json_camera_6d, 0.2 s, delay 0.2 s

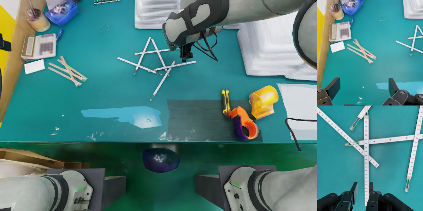R 119 -234 785, 0 38 93, -25 -90 37, 24. L -401 -140 386, -1 -10 99, 100 -2 0, 88. Camera 704, 0 -37 -93
{"right": {"position": [0.119, -0.234, 0.785], "rotation": [-0.969, 0.228, -0.093, -0.246, -0.897, 0.366], "gripper": 0.024}, "left": {"position": [-0.401, -0.140, 0.386], "rotation": [-0.017, -0.994, -0.105, 1.000, -0.017, 0.003], "gripper": 0.088}}

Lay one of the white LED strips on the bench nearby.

{"right": {"position": [0.116, -0.221, 0.821], "rotation": [-0.969, 0.230, -0.094, -0.249, -0.897, 0.366], "gripper": 0.024}, "left": {"position": [-0.401, -0.140, 0.386], "rotation": [-0.017, -0.994, -0.105, 1.000, -0.017, 0.003], "gripper": 0.088}}
